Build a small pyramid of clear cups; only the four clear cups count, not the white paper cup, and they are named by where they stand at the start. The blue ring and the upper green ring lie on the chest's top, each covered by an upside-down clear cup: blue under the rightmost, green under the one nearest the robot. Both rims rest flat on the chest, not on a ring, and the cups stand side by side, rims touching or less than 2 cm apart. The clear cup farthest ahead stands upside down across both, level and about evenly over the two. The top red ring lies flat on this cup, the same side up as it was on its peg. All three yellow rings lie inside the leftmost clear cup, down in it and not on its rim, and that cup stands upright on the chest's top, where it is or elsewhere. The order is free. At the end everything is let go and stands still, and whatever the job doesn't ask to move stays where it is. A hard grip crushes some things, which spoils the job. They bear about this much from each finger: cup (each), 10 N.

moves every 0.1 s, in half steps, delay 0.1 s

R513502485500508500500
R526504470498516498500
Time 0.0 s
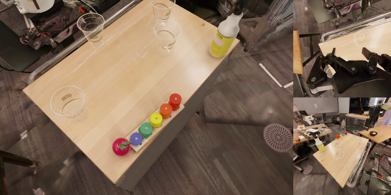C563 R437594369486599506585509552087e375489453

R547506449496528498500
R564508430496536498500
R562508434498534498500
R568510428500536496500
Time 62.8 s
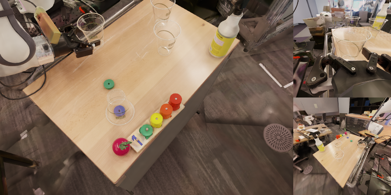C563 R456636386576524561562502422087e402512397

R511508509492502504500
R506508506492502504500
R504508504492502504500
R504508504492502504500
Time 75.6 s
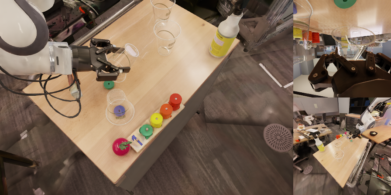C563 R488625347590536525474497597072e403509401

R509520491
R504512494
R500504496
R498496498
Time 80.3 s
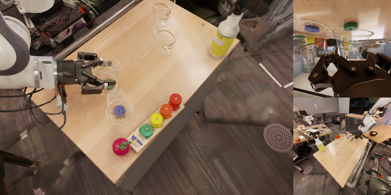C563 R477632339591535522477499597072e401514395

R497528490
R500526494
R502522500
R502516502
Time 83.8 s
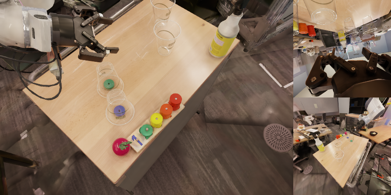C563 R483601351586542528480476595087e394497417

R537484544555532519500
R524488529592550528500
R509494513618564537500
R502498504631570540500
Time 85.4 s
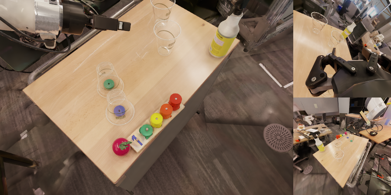C563 R488599357586543529549451428087e394495422

R543522543552526505500
R556542559546520501500
R562558562544518499500
R561566554540516500500
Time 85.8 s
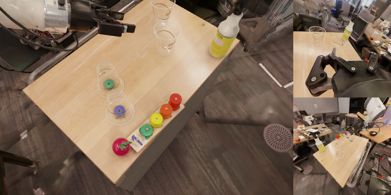C563 R492601363587539529541473413087e395495422

R553580543538516498500
R546590531536514498500
R540594526534514498500
R535598518530512498500
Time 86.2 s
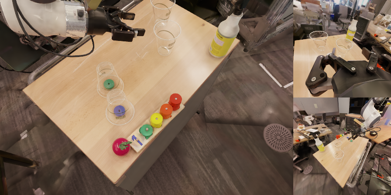C563 R499611370589534531537487408087e400498418

R535590512524510497500
R534580504520508495500
R532558498514506493500
R530550496510506493500
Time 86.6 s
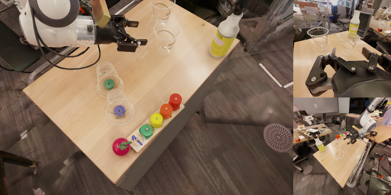C563 R501623374590531531534497406087e406504411

R530542494508506494500
R530538496506506494500
R528536496506504496500
R526532496506504496500
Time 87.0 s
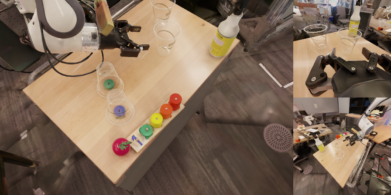C563 R503629374590530531533499406087e408507407

R524530497506504496500
R524530497504504496500
R522530499504504496500
R522528499504504496500
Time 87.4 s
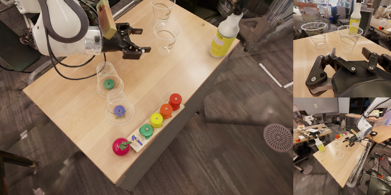C563 R504632374590530531533499406087e410510405

R520522497504504496500
R518518497504504496500
R516514495504504496500
R516512495504506496500
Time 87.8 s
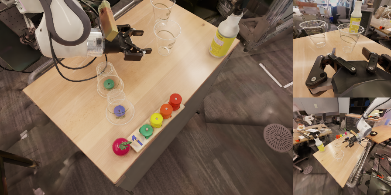C563 R505633375590530532533499406087e411511404

R516510497504506496500
R514510497504504496500
R512512499
R506510498
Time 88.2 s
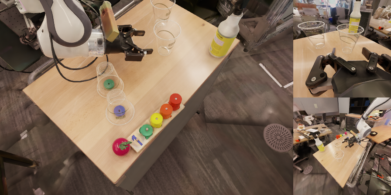C563 R507634375591528531532500405087e412512403

R502506496
R500502496
R500498496
R500496498
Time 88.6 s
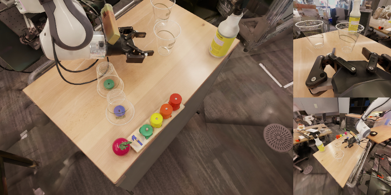C563 R507635374591527530531500405087e413513402

R498496502
R498496502
R498498504
R498498502
R498498502
R498498502
R498498502
R498498502
R498498502
R498498502
R498498502
R498498502
R498498502
R508498505
R521500509
R533502510
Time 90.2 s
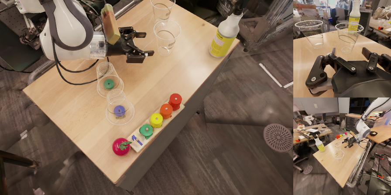C563 R508635374591527531532500405087e413513403

R541504510
R546506505
R548512501
R548518499
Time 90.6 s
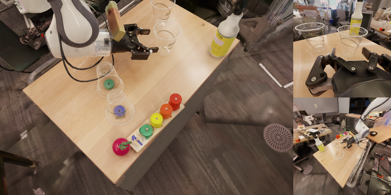C563 R512634377591526532533500406087e415513404

R548522497
R540524494
R536524494500504504500
R534524492502504504500
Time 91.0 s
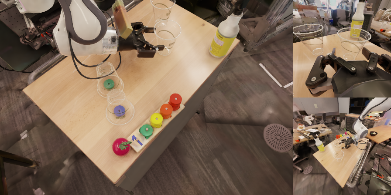C563 R517634379591526532533499406087e417514404

R534524492502504504500
R531524490
R531524490500504504500
R532524492500504504500
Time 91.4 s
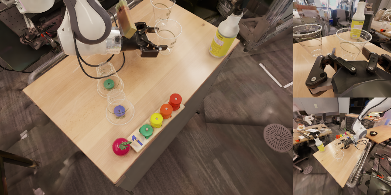C563 R519634379591526531533499405087e418515404

R534524492
R528522492
R521522491
R517522489
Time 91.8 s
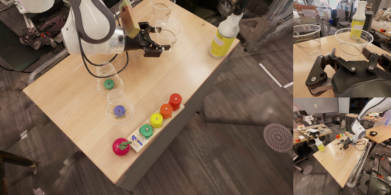C563 R522635380591526531533499405087e419515404

R513520487
R513520487
R513516489
R510512493
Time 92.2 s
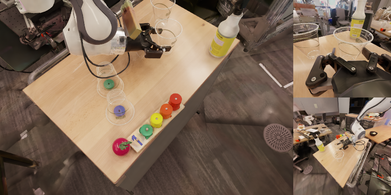C563 R523636379591527530532499405087e420516404

R506506496
hold
hold
R498496498
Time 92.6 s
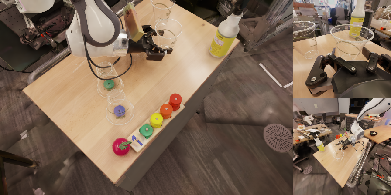C563 R524638379591527530531500405087e420518403

R496496500
R496496500
R496496500
R496496500
R496496500
R496496500
R496496500
R496496502
R498496502
R498496504
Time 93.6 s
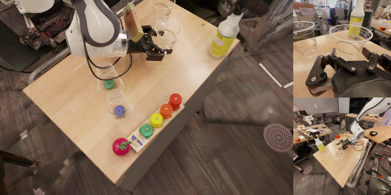C563 R524637378591527530531500405087e420518403

R498496504
R498496504
R496498502
R496498502
R496498502
R496498502
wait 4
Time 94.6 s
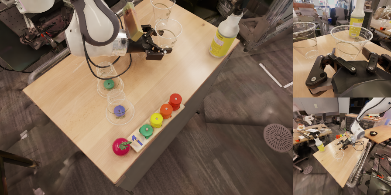C563 R524637378591527530531500405087e420517403

hold
hold
R500498500
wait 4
R500500502500500500485
R500500502502500500485
R500500500502500500488
hold
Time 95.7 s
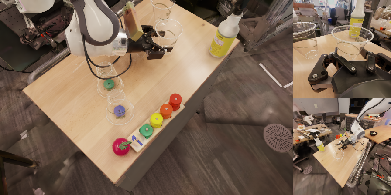C563 R524637378591527530531500405073e420517403

hold
hold
hold
hold
hold
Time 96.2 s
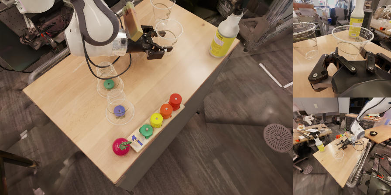C563 R524637378592527530531501405072e420517403

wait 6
R500474500
R500450500
R489412489492498496500
R477382477488496493500
R460362464481494489500
R445352455477494485500
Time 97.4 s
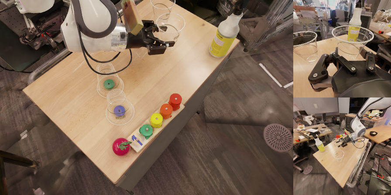C563 R524626376592526530532497405072e416512406

R437350450475494484500
R435354450473494484500
R439360454473494484500
R443366457473494484500
